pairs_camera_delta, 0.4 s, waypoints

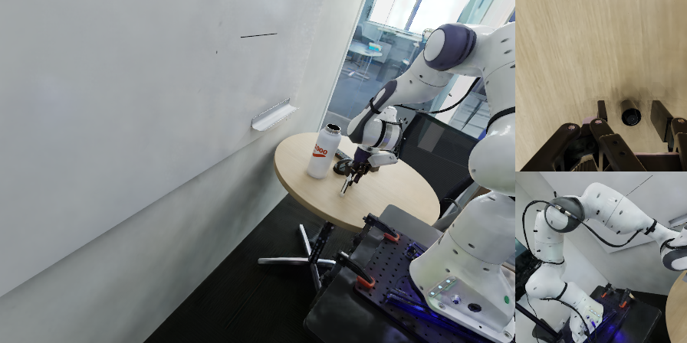R 406 42 1271, -20 81 55, -87 11 -48, 47. Camera 685, 19 -81 -56

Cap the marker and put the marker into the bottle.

position x=+0 y=+2 z=-1 rotation rx=+0.3 ry=+0.0 rz=+0.0 grip=+1
